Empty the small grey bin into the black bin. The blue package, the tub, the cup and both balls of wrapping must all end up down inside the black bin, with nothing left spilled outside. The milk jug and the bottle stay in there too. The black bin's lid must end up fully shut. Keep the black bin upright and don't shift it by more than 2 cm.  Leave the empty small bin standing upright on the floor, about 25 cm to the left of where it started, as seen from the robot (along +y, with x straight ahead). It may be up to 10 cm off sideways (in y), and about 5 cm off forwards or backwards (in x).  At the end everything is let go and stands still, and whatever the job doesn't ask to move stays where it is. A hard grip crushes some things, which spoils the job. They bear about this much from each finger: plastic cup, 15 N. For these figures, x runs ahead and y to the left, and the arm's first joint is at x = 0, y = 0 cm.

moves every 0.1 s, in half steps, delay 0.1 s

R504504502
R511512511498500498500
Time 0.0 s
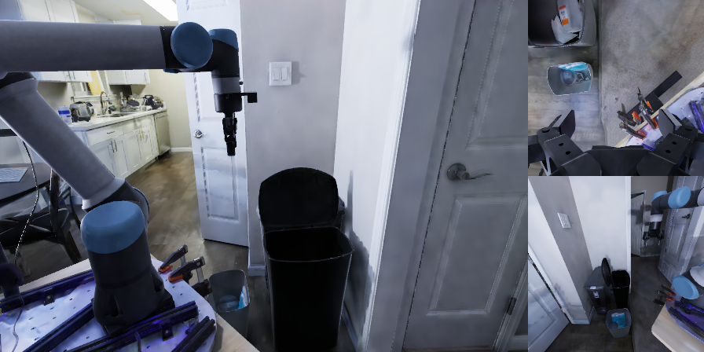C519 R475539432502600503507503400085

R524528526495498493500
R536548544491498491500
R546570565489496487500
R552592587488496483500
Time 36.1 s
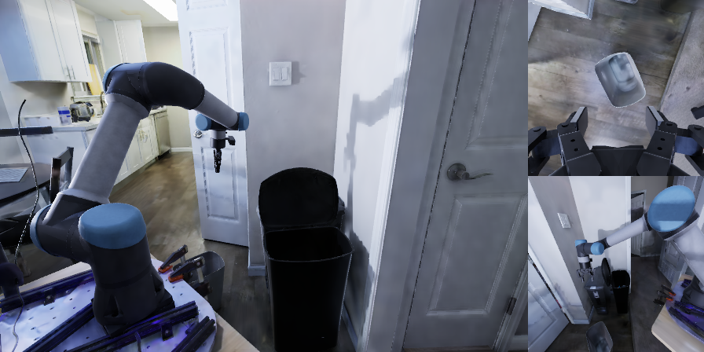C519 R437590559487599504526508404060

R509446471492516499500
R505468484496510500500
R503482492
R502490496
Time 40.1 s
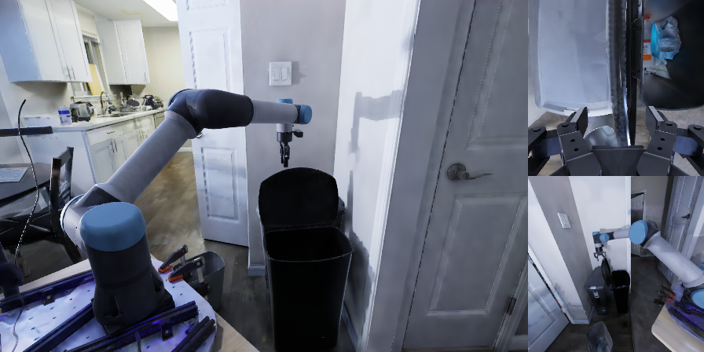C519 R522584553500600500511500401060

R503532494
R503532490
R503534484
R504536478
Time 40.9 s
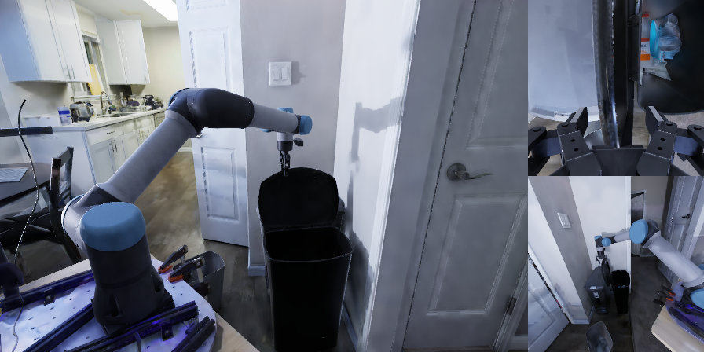C519 R522595550499600500511500401060

R506502460508500501500
R506498458510500499500
R506494456510500499500
R506492454510500499500
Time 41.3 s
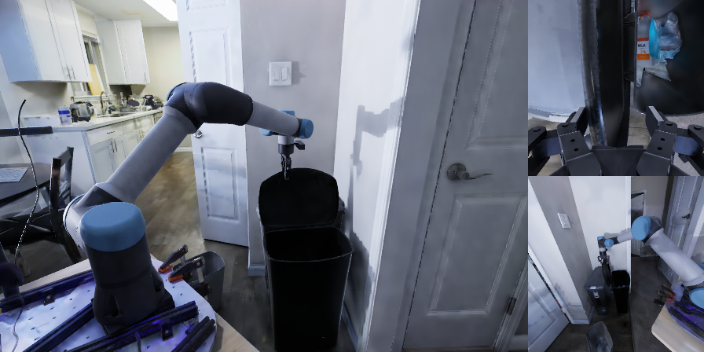C519 R523596545499600502511503401060

R506492454510500499500
R505490464508500501500
R505492464508500501500
R506492462510500501500
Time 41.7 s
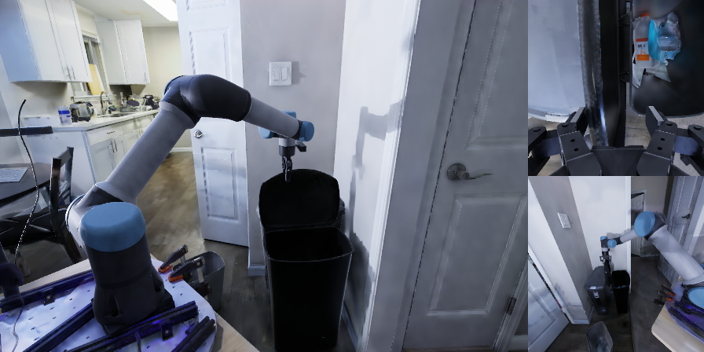C519 R523597539499600506511506401060

R506494458510500501500
R508494457512500499500
R508496455512500499500
R508498455512500499500
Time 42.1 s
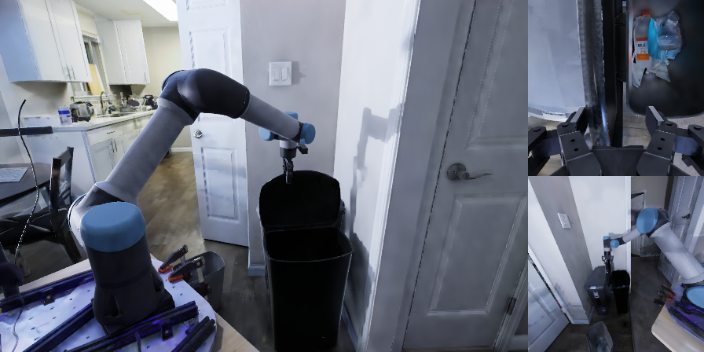C519 R524597535498600509511509401060

R506498454512500499500
R506498454512500501500
R506500454512500501500
R506500454512500501500
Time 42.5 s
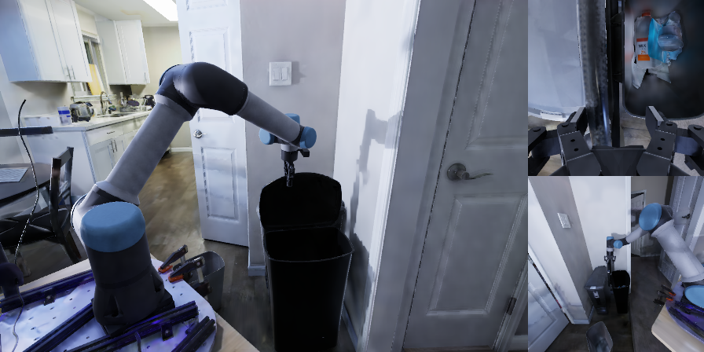C519 R525598529498599514511514402060

R506502454512500499500
R506502454514500499500
R506502454514500499500
R506504454514500499500
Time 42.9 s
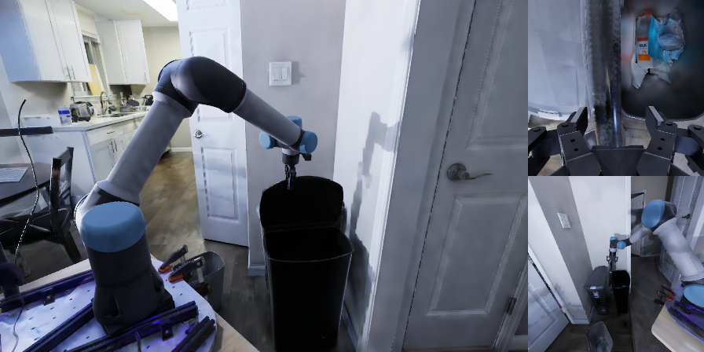C519 R525600523497598518511518402060

R506504454514500501500
R506504456514500501500
R506506458514500501500
R508508459514500499500
